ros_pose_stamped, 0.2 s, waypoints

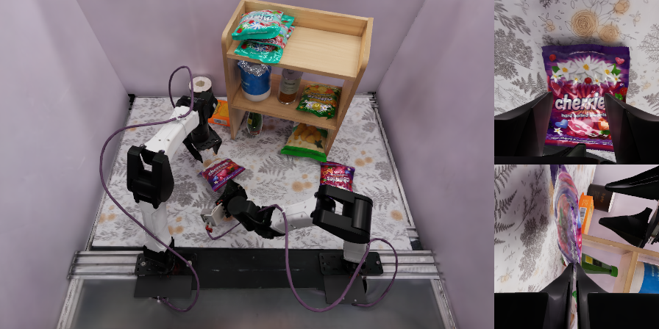R 250 97 106, 74 58 -33, 25 21 94, 1. L 360 178 120, 12 11 -99, 61 -79 -1, 58. Camera -177 21 951, 51 1 -86, 0 -100 -2
right_pose: {position: {x: 0.2500, y: 0.0971, z: 0.1060}, orientation: {x: 0.353, y: 0.735, z: 0.521, w: 0.255}}
right_gripper: {position: 0.0014}
left_pose: {position: {x: 0.3602, y: 0.1782, z: 0.1201}, orientation: {x: -0.943, y: -0.321, z: -0.076, w: 0.033}}
left_gripper: {position: 0.0577}

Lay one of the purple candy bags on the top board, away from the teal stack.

right_pose: {position: {x: 0.2411, y: 0.0790, z: 0.1200}, orientation: {x: 0.356, y: 0.727, z: 0.522, w: 0.269}}
right_gripper: {position: 0.0000}
left_gripper: {position: 0.0573}
